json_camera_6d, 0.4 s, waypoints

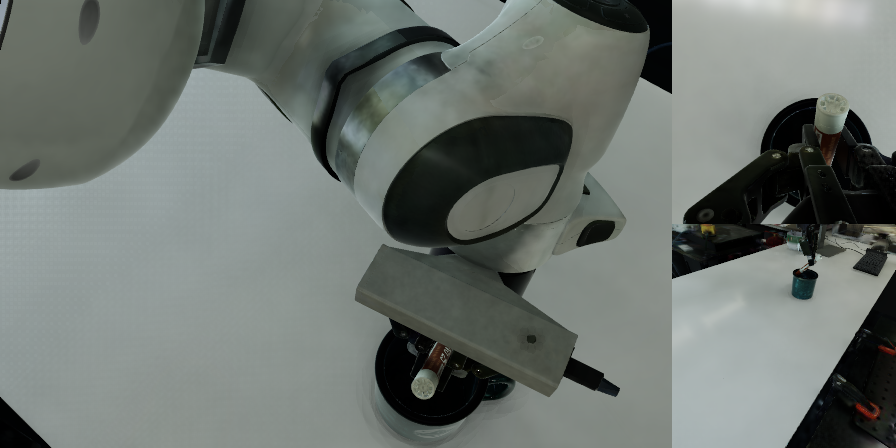R 83 123 641, -17 71 69, -88 -43 22, 18. Camera 769, 0 -46 -89
{"arm": {"position": [0.083, 0.123, 0.641], "rotation": [-0.450, 0.566, -0.691, -0.877, -0.425, 0.223], "gripper": 0.018}}

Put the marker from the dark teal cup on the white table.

{"arm": {"position": [0.074, 0.112, 0.599], "rotation": [-0.428, 0.552, -0.715, -0.886, -0.411, 0.214], "gripper": 0.000}}
